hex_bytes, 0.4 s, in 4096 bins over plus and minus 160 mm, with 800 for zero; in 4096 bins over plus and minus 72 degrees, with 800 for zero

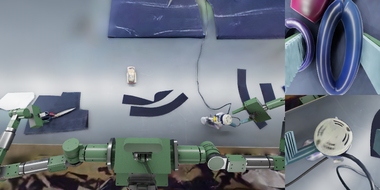R 620 1070 171, -63 74 -24, -70 -40 59, 86. L -742 1280 197, 14 99 5, 37 0 -93, 53. Camera 1308, 0 96 29, 100 0 0

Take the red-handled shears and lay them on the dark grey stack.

78F7E19B881B8187DF0008037FB7FB80080080043A
